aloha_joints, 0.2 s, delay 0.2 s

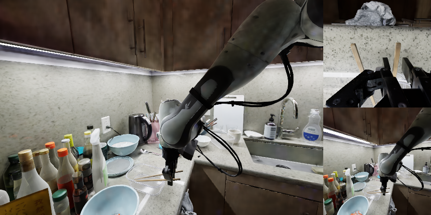R joints 10 19 2 -124 -1 143 -16, 553 122 71, -1 -1 -100, -51 86 0, 26. Camera 174 445 478, 79 -59 -18, -60 -80 -3
[0.180, 0.334, 0.039, -2.158, -0.019, 2.499, -0.284, 0.29]

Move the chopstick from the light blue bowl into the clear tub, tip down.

[0.177, 0.222, 0.041, -2.152, -0.012, 2.381, -0.291, 0.53]
